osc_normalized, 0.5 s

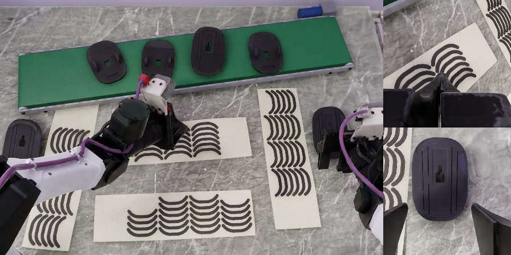R 318 -351 58, 84 7 -54, 11 -99 3, 85. L 345 6 64, 62 -63 -46, -46 -77 43, 0. Camera 2 -5 863, 39 -1 -92, 3 -100 2

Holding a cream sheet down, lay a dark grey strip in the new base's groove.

[0.010, 0.193, 0.266, 0.138, 0.097, -0.267, -1.00, 0.000, 0.000, 0.000, 0.000, 0.000, 0.000, 1.00]
